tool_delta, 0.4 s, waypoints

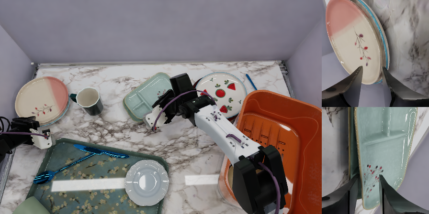R 5 718 385, -61 73 31, -51 -66 56, 31. L -468 721 300, 29 65 70, 1 73 -69, 32. Camera 772, 0 89 45, 100 0 0

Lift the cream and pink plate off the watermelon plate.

R498494502500498501482 L498501506500501499499
